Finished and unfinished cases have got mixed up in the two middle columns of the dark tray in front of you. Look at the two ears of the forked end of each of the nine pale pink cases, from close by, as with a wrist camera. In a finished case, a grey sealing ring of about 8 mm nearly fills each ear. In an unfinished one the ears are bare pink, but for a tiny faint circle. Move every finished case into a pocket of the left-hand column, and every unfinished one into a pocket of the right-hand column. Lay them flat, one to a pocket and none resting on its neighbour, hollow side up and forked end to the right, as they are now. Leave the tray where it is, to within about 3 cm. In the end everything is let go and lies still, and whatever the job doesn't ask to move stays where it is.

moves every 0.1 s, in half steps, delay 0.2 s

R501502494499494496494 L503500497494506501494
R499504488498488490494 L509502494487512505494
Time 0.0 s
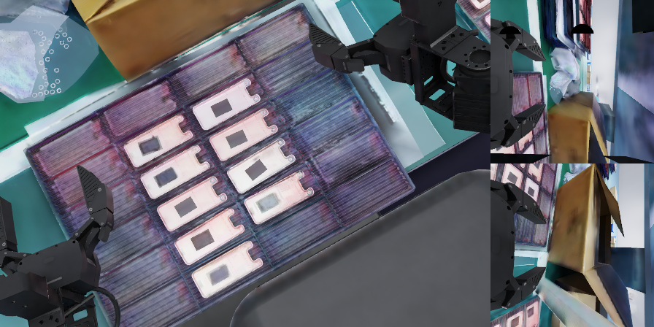C582 R527657331451559565579499561108e619637242 L425662272464530588592499538108e482633136

R499504484499480484489 L512498489481518508489e428474469
R498502482498474480491e528476572 L515500486475524510492e413468468
R500502480498474480488e535466584 L515500486474526512489
R505502485499474478492 L515496486476526511492
R502506481497472478489 L515498486474526512489
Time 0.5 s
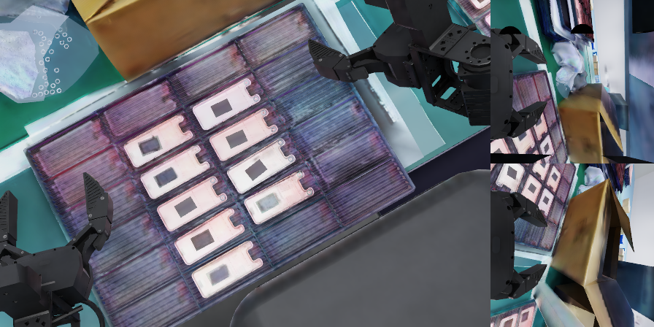C582 R526659326449567554568493573096e622634252 L428664269476543587597508523097e469629131

R501502485500474480492e523452585 L515498486474526512492
R500504482498474480489e528436590 L516494490476526511489
R502508479497472478492 L514494489476526511492
R502506481497474478489 L514494491476526511488
R500506480498474480492e507418589 L512494491476524511492
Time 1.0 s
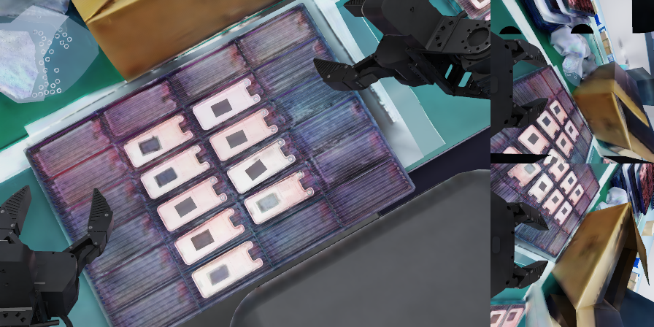C582 R526661319451578538545485588081e627623273 L433666265491562578598519495083e450624132

R500506482498472480489e507404587 L514494491476526511489
R505510476497472476492 L514494491476526511492e403466550
R502506479497474478489 L514496491476526511489e403460560
R498504482498472480492e458472560 L510496492476526511492
R496502482498472480489e451480558 L514498491475526510489
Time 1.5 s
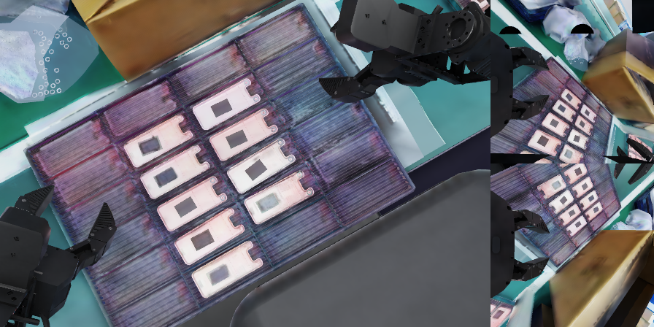C582 R526663312459588523519483597066e626607293 L438666261502579561592523467068e427618143

R498504480498474480492 L510498492476526511492
R491502479498472482490 L512500489476526511490e425434586
R493504477498472480494 L512500489474526512493e438442591
R498504480498472480500 L504498491474524514495
R498504482498472480500 L516498488474528512500
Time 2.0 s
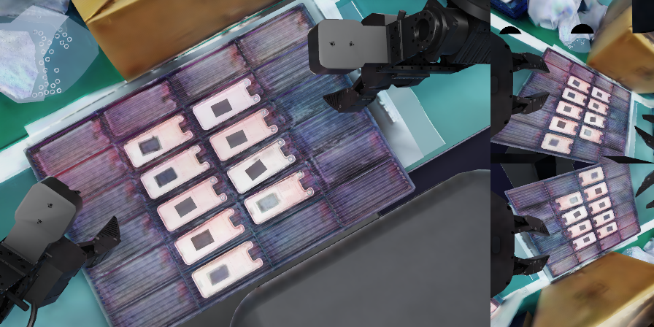C582 R526665305472595511491486599052e613602306 L443667257507592540579519442053e407606162

R498502482500472480500 L518498490474530512500e465440600
R497502484500474480500 L510500490474526512500e468422597
R498500492499484488500 L499498494482518510500e481438572
R499500494500488492500 L495498495484514510500e489448560
R502504489500486490500 L503500493485514507500
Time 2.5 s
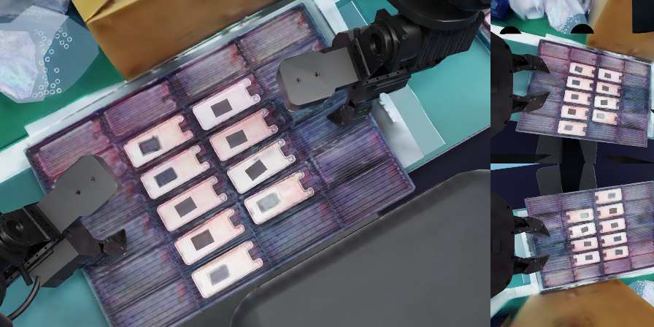C582 R526667299488599503466493594050e599590317 L447667254506598518563510423050e399596184

R500504490499486488500 L503500495487512507500
R498502492498486490500 L505502493489512506500
R498502490498486490500 L503500495489512506500
R501502487500486490500 L505502493487512505500
R501502494501492494500 L501502496491506504500
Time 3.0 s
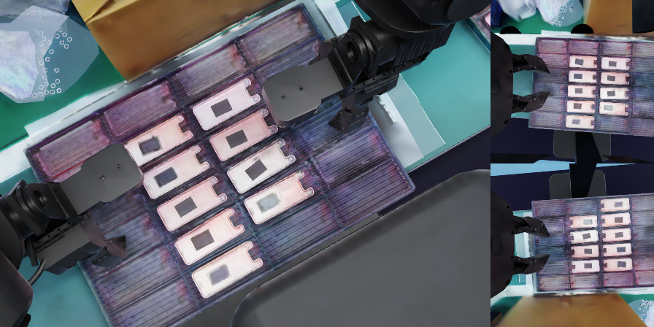C582 R526668296496600500455498589050e592584320 L449667252502600505553504415050e398587196

hold
Re500484500 Le500486500
Re500484500 Le500488498
hold
hold
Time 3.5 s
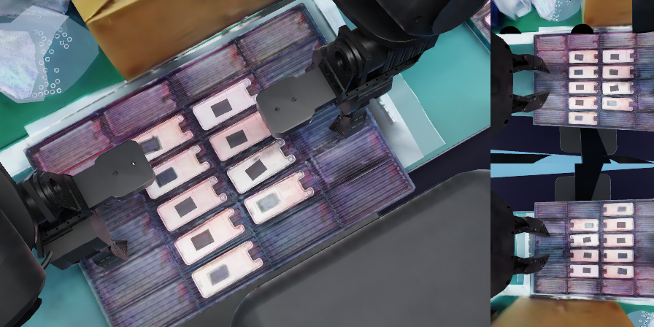C582 R526668295500600500451500587050e588581321 L449668251500600500549500413050e398583202

hold
R517502502 L512502516
R534502505 L523504532
R553498507 L535506546
R559496509e575474477 L536506553
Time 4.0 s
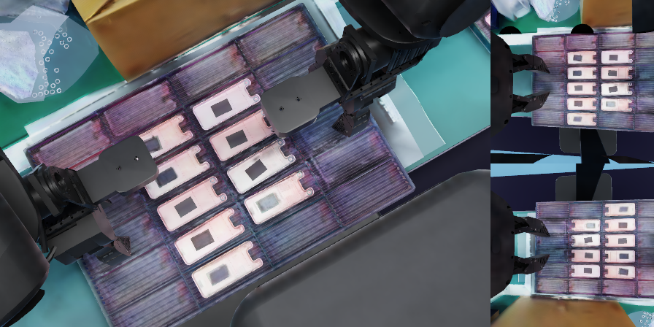C582 R528668295500600500451500587050e591580321 L451668253500600500549500413050e399583206

R553490509e567464477 L537506557
R543482509 L539506557
R524480505 L539508555
R513480501 L539510555
R505488503e505472497 L540510553e535486556
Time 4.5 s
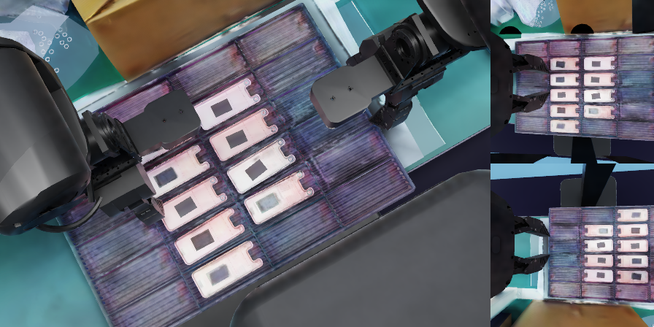C582 R540666297500600500451500587050e606575316 L462670267500600500549500413050e406584224

R501494504e500470498 L540510553502500500500e536476553
R503498503 L533510556
L536512553
L538514553
Re494478501 L538516551e547478547
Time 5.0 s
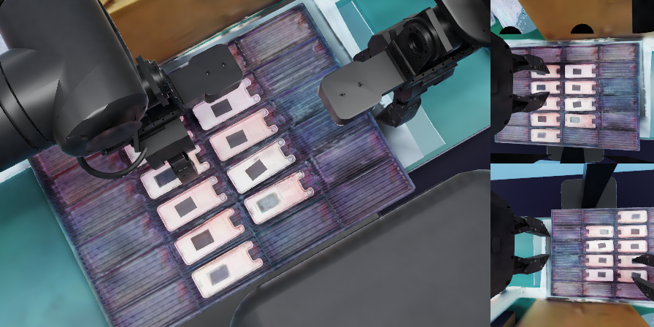C582 R542664298500600500451500587050e608571315 L473673281500600501549501413050e416582239

Re494474501 L532514542e544468540
L517510539
L515508530
L514508526
Re492474500 L507506515e517476513
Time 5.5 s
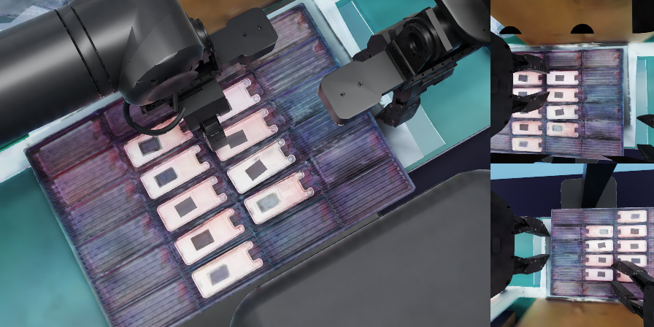C582 R541664298500600500451500587050e608568314 L482676292500600501549501413050e427579249

Re492472500 L504506509e517472511
R501498504 L498504517
L505506513
L505506513
L501504506
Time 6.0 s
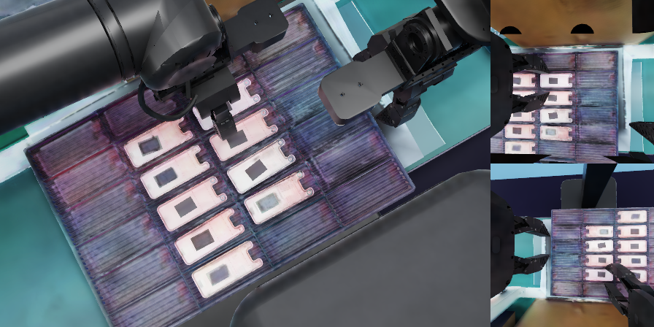C582 R542664298500600500451500587050e607566314 L485677296500600501549501413050e431576252

Re492474500 L501504506
Re491472498 L504506507e511490506
R503498503 L503506505e510488506
R500500500 L497506507
L499508506
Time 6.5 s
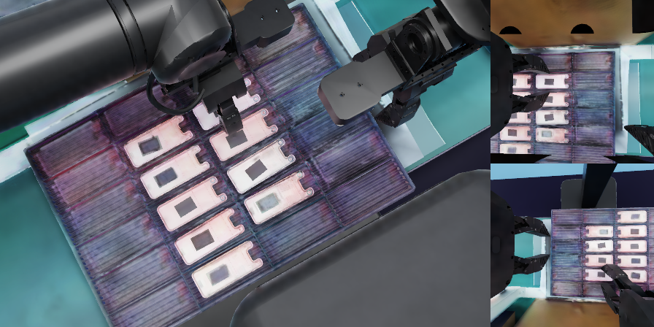C582 R541664297500600500451500587050e607563314 L486678298501600501549501413050e434576254

L499506504
Re494484499
Re494486499
hold
hold
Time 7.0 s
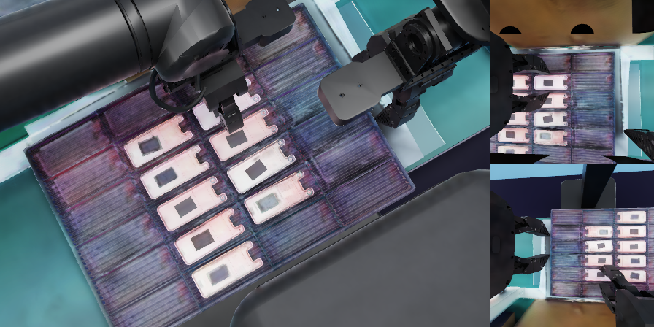C582 R541664297500600500451500587050e606561314 L487679299500600501549501413050e435576254

hold
hold
hold
hold
hold
hold
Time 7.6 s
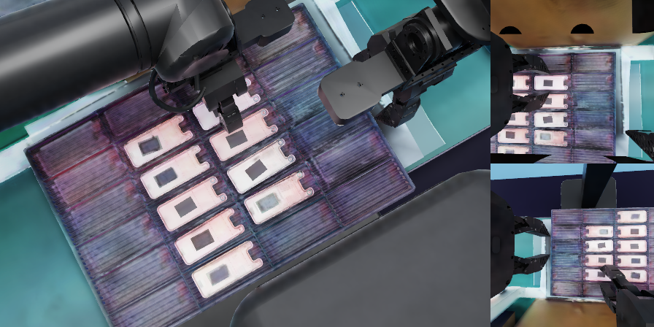C582 R541664297500600500451500587050e606561314 L486680299500600501549501413050e435576255

L500510500500498500500
L500520500
L502518498
L502512498
R489504486e469480509 L500506500500500500483
R477506472e444474516 L500504500500500500483
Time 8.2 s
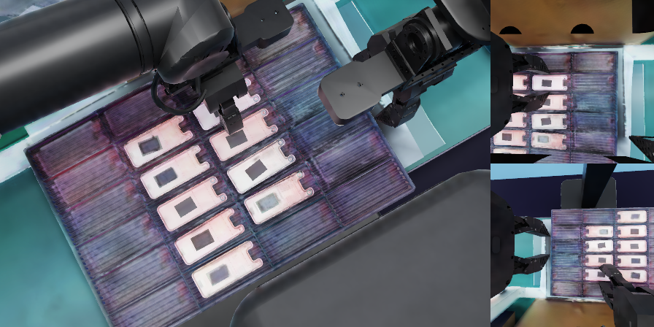C582 R541664297500600500451500587050e605560314 L486682299500600501550501413050e435577255

R469508464 L500502500500500500488
R461510453 L502500500500500500491
R460512449 L495490495500500500491
R460512449 L488482492500500500491
R460512449 L468476485
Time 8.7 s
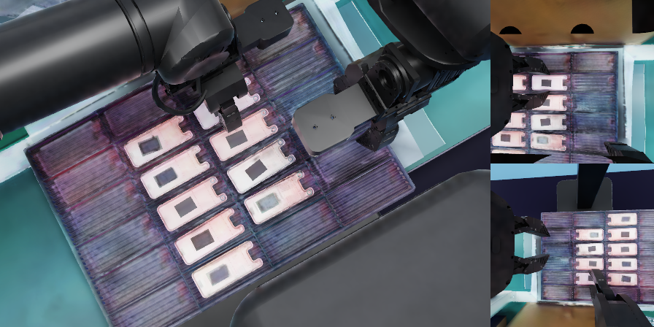C582 R534665288499600500452499588050e590555318 L486682299500600501550501413043e435577254

R460512449e413510507 L455474473
R460512449500496498500e417516504 L444480469
R459512445 L444486467
R458512448 L443490465
R460512449 L446492467
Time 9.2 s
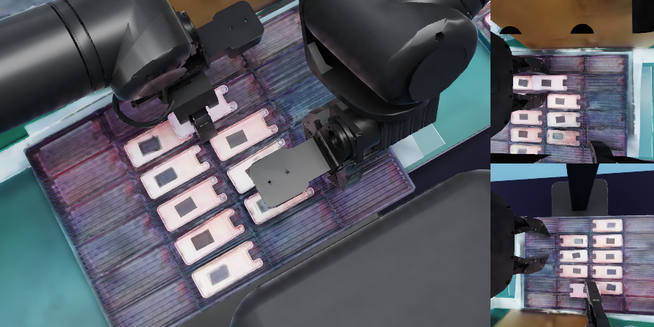C582 R524668276500600501451500587050e568555319 L476677294500600501550501413043e426573248

R460514447 L444494467
R458514448 L443496465
R460512447e433532484 L443498465
R460512447e439542485 L445498465
R461514443 L445498465
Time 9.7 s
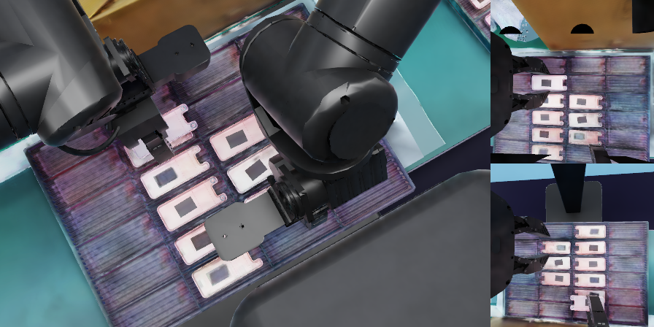C582 R513671263500600501451499587050e548558315 L461676286500600501550501413043e415570236

R459514444 L443500465
R458514448 L445502465
R460514447e452558478 L446502467
R465514454e466568485 L455502471
R475514452496498499500 L461504474e480506457
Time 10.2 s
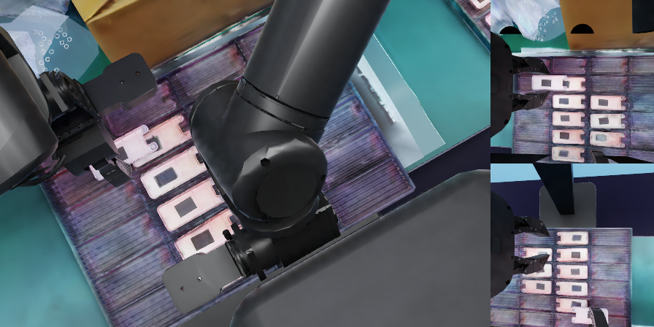C582 R502675251500600501450499587050e533565309 L446676277500600501550501413043e407567223

R478510466 L471504480e484510465
R482508473e490566494 L477504480
R487508476 L482504485
R490508474 L483504489
R492504481 L486504491
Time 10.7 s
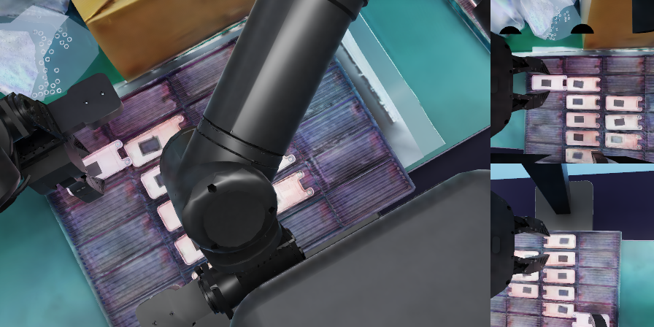C582 R496678243500600502449498586050e526579306 L438677272500600501550501413043e402568214

R494504481 L488504490
R494506483e506558490 L490504492
R494506483 L492504493500502500490
R497508484 L492506493
R495510487 L492508493
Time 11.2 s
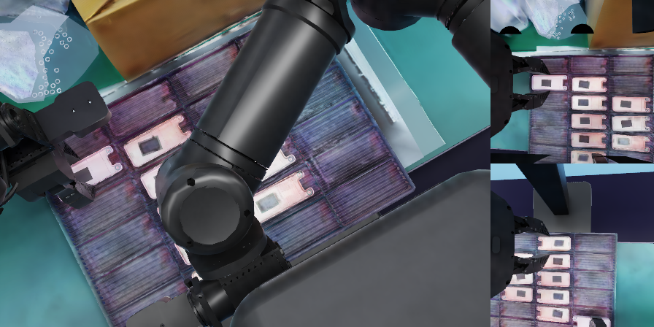C582 R494679240500600502449499586050e527593304 L434678270500600501550501413043e401568211

R498506490 L497504495
R502502489
R500498498
hold
hold
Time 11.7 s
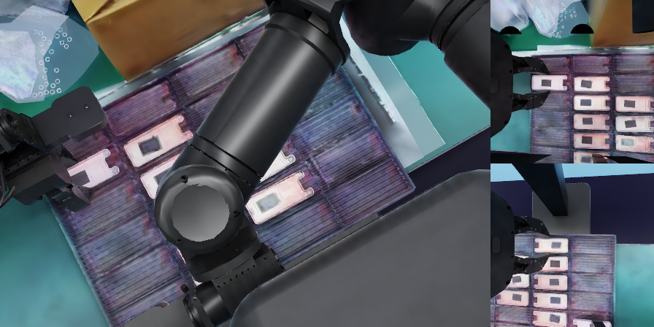C582 R493680238500600501450500586050e528601302 L433679269500600501549501413043e401569210

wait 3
R500510498 L500508500
R500522498 L500518500
R500520500 L500518500500500500506
R504512499 L500514498
R502506500500500500483 L500510500500500500514
R502504502500500500483 L500506500500500500507
R500502502500500500488e497490503
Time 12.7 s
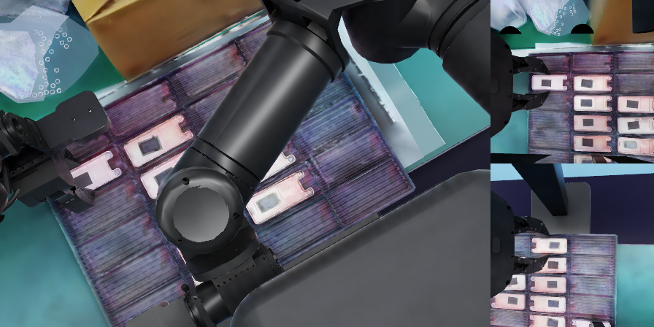C582 R493683238500600500450500586048e529603302 L433682269500600501549501413044e401570210

R500500502500500500491e497490503 L500498502
R507490505502500500491 L507490503
R514482507502500500491 L513480505
R531478520 L536476515
R545478529 L554478521
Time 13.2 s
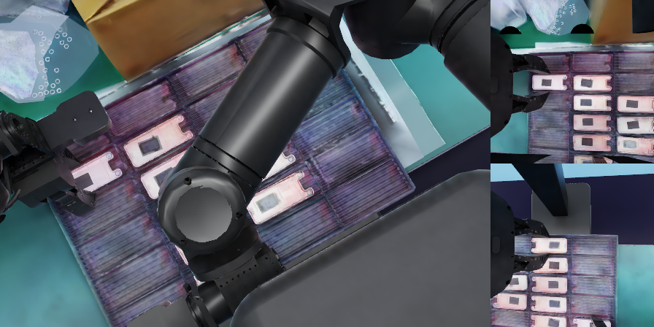C582 R494682238501600500450500586042e529601303 L434681269500600501549501413051e401570211

R552482532 L566484520
R554486531e548468541 L566488520
R556490533e549466538 L566492522
R557490537 L564494523e521524549
R559494534 L564496523e525524550
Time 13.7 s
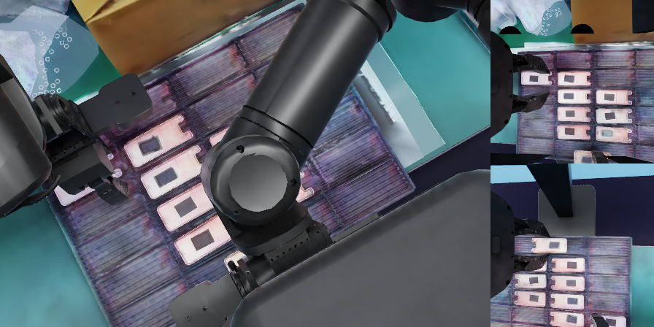C582 R506678245500600500450500586042e539597311 L448677273500600501549501413051e405570221

R556496533 L568496522
R559496534 L564498523
R559496534e569476526 L564500523
R558498532500502500490e570474521 L566500522
R559500534 L566500522e546492551
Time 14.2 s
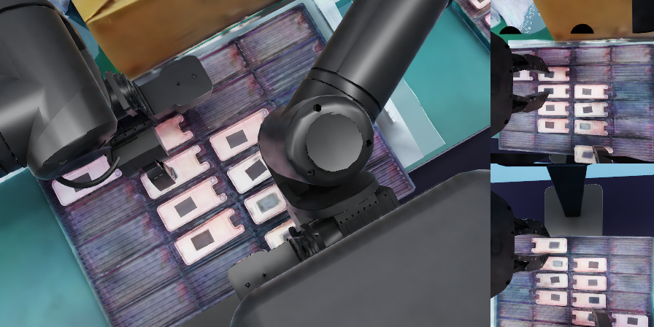C582 R521677253500600500450500586043e555595318 L465676278499600501549501413051e412574234

R560502532 L564502521e548486549
R557502528 L554504523
R550502524 L549506520
R543502519 L547506516
R532502515 L538504514
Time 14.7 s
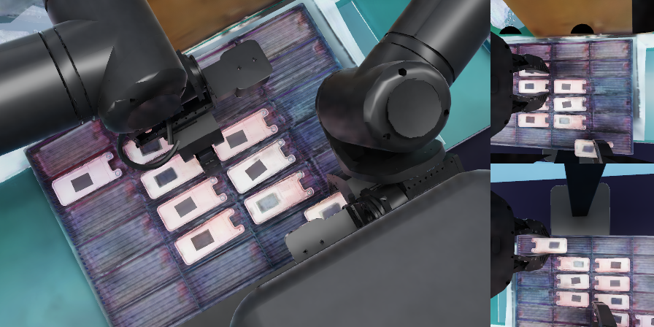C582 R535677261500600501450499587043e574592321 L481676283499600501549502413051e423574246

R525504513 L533504511e527492519
R521504510 L526504509e524490515
R518502506 L516506509
R509500504 L510504506
R507500503 L509504502
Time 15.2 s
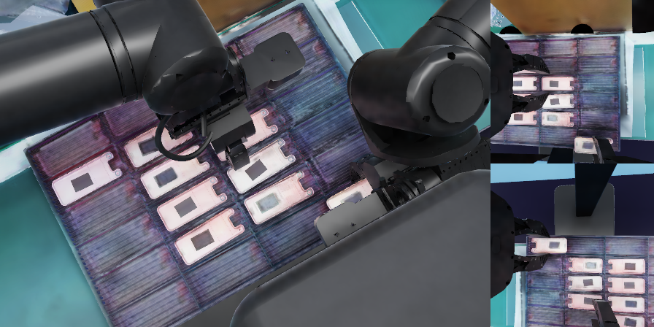C582 R543678265500600501450499587043e586592320 L489677285500600501549501413051e430574251

R509502504 L511504502
R507502503 L511504502
R505502503 L509506502
R507502503e512486499 L511506504
R506502501e508484500 L509504502
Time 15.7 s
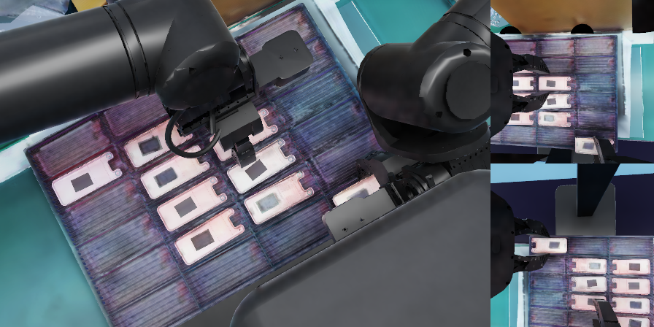C582 R545679267500600501450499587043e590592320 L491678286500600502549502413051e433574253

R505504503 L509506502
R505506503 L509510502
R506504501 L506508499
L502504500
hold
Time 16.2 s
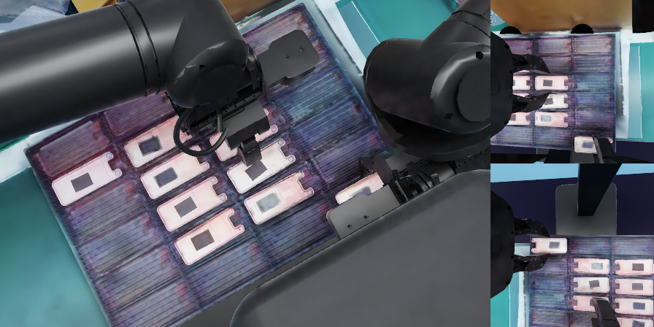C582 R546680267500600501450499587043e591591319 L493679287500600502549502413051e434575254

hold
hold
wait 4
R498508500 L500510500
R498518500 L502520500
R502518498498502500506 L500518500
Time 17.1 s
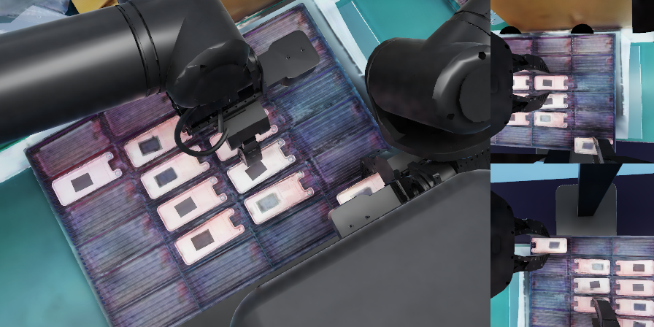C582 R546680267500600501450499587043e592591319 L493680287500600501549501413051e434575254

R503512495 L500512500
R500506498500500500514e495496503 L498506502500498500483
R500504500500500500506e491492504 L498504500500498500483
R500500500 L500500500500500500488
R502496498 L500498500500500500491
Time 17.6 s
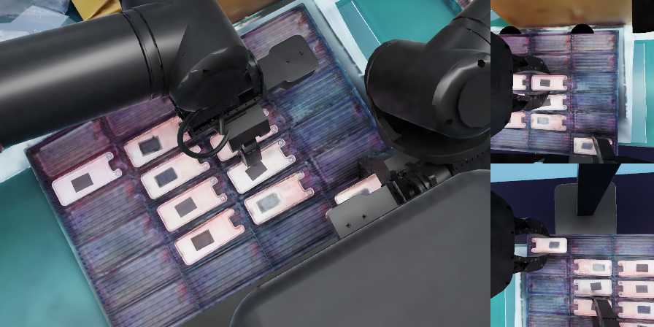C582 R546683267500600500451500587048e592592319 L493683287500600501550501413045e434577254

R493488497 L493488497500500500491
R485480497 L488480492500500500491
R459478493 L470474484
R440478489 L454474475
R432484488502496502500 L445480471
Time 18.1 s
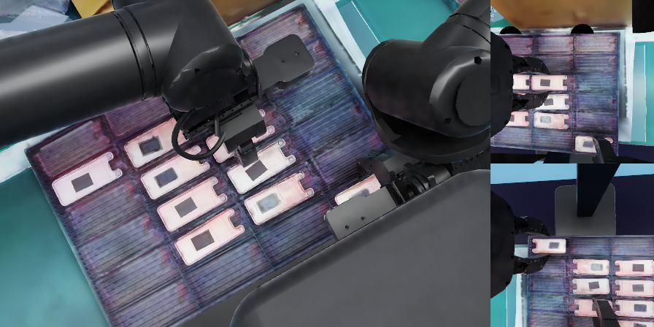C582 R545680266500600499451501587049e588590320 L491681285500600501550501414043e432576253

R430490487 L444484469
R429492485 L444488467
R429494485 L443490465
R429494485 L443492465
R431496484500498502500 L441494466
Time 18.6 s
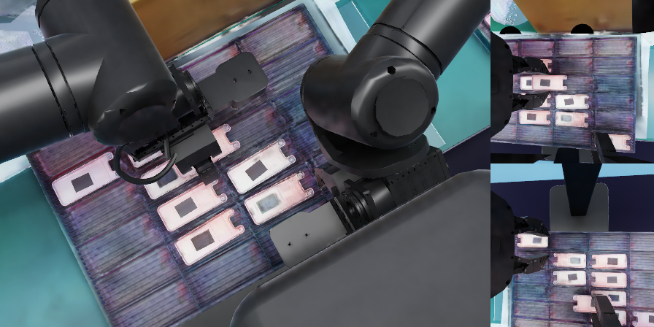C582 R529677262500600500450500587049e567587322 L477677278500600501550501414043e420573242

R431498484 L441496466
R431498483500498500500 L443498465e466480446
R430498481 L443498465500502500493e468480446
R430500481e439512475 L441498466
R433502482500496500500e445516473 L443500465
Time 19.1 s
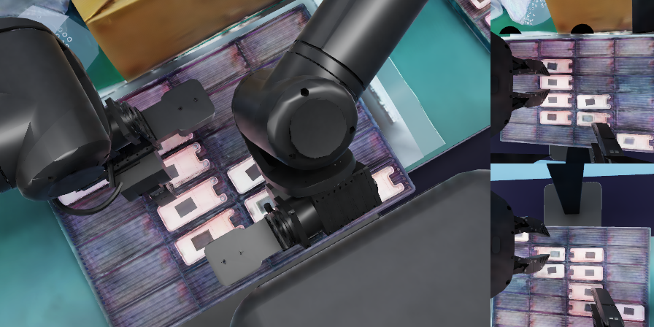C582 R511677257500600500449500586049e550586318 L463676270500600501550501413036e410570230

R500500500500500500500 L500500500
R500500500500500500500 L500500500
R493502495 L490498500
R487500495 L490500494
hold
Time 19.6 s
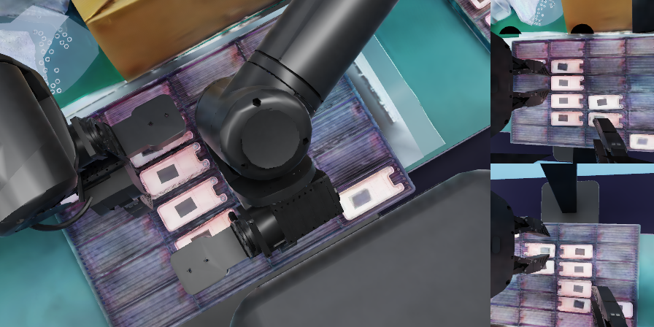C582 R504677256501600501448500586049e543588315 L455676266500600501549501413035e406569222

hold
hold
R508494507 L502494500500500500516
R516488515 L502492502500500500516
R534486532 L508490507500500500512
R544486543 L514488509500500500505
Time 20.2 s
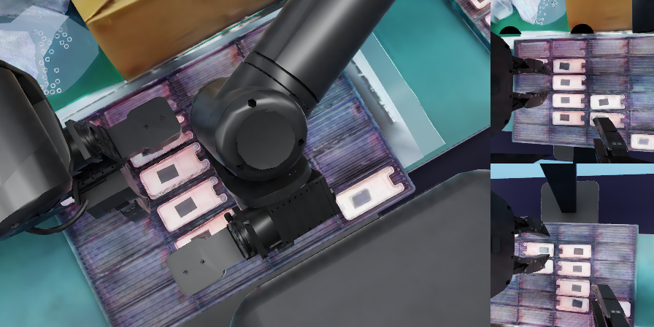C582 R504676256501600500448500585049e544587316 L455676266500600501550501413042e405569221

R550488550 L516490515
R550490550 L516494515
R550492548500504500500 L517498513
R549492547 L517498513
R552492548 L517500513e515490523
